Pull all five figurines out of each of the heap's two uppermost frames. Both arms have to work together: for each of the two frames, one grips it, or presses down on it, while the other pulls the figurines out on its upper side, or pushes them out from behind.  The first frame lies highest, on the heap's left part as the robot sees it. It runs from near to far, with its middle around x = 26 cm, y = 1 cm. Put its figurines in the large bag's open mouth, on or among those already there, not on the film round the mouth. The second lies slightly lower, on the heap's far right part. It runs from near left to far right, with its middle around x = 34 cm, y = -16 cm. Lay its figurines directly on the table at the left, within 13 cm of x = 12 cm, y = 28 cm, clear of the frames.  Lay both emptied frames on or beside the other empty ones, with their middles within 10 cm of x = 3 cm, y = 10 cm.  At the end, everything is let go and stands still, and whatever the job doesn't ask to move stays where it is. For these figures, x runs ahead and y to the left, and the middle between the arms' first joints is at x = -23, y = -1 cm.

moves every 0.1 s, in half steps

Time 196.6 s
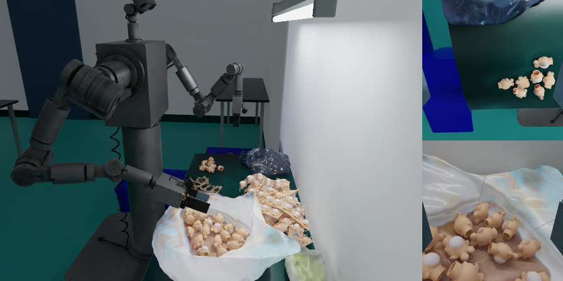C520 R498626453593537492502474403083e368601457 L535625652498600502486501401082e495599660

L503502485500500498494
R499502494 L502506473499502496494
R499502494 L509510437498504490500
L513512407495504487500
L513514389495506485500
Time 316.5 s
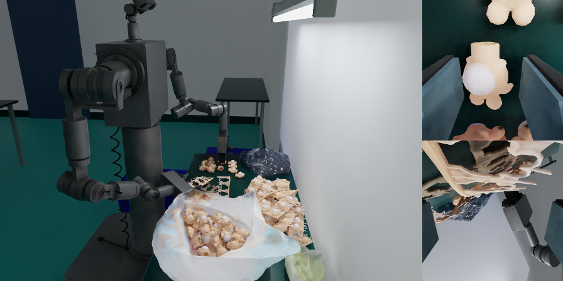C520 R481666566549524584427458554074e410619461 L516675644500600500490500401036e471608688

hold
R498486500 L500484500
R498470498 L500466500
R495434495 L507430513494500501500
R494406491 L516402525488500501500
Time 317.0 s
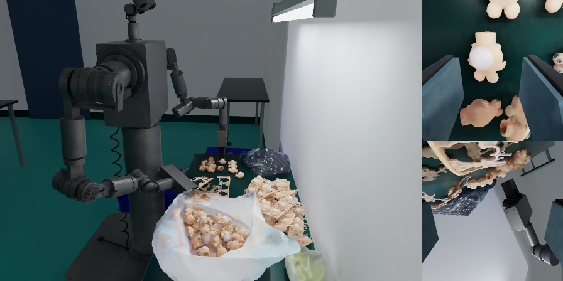C520 R480656566549524584427458554074e405618460 L516665645499600496489496401036e473605691

R497392486 L534400552478500501500
R500386482 L544408572467500501500
R502402483 L551408585467498501500
R505420485 L547410584468498503500e499440560
R502446491 L542422573472496502500e501452541
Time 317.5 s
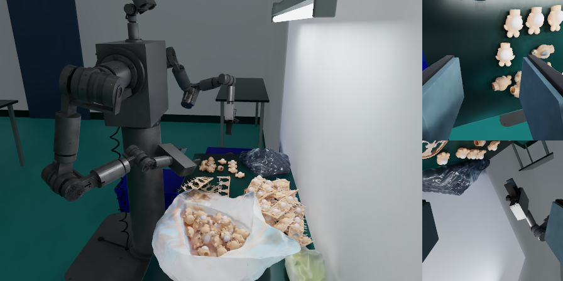C520 R481632561549524584427459555074e396616460 L526641663496595468489467406036e474590708

R503466495 L535434560476496501500
R502486498 L523456540484498499500
R500496500 L518472525490498500500
L508488510
L503496503
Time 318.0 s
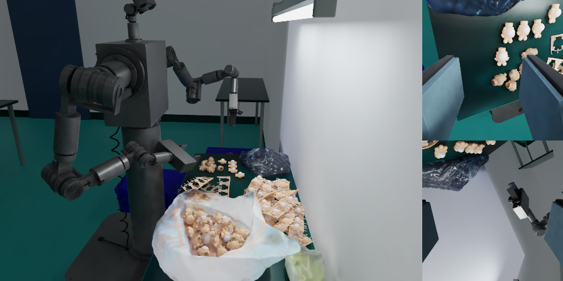C520 R481629561549524584427458555074e395616461 L531633671496590457491457410036e475584712

hold
hold
hold
hold
hold
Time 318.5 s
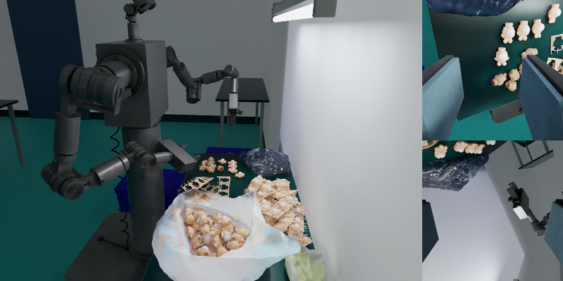C520 R481629561549524584427458555074e395616461 L531633671496590457491457410036e475584713

hold
hold
hold
hold
hold
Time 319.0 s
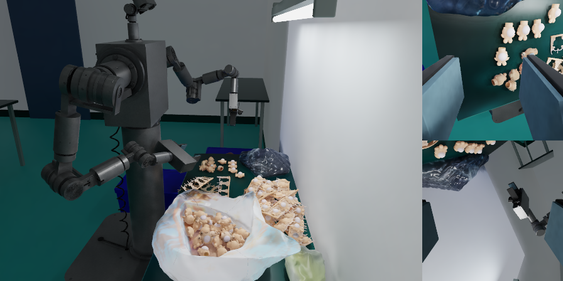C520 R481629561549524584427458555074e395616461 L531633671496590457491457410036e475584713

hold
hold
hold
hold
hold
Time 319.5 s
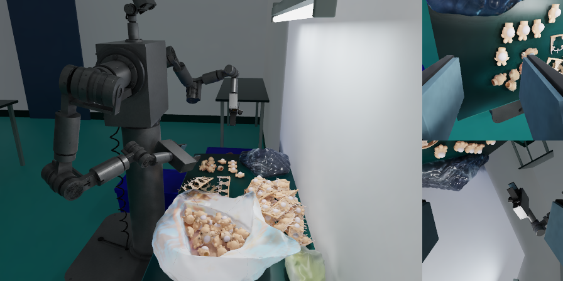C520 R481629561549524584427458555074e395616461 L531633671496590457491457410036e475584713

done
